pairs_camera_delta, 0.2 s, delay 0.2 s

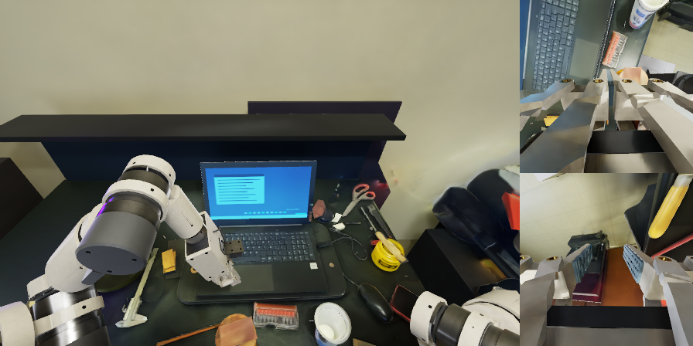R 354 430 402, 46 80 39, 22 -52 82, 44. L -55 226 481, 26 71 65, 28 59 -75, 0. Base. Camera 676, 0 -79 -61

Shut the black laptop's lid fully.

R: position x=+0 y=+0 z=+0 rotation rx=+0.0 ry=+0.0 rz=+0.0 grip=+1 | L: position x=+0 y=+0 z=+0 | base forward=+20 left=-1 turn_left=+0.0
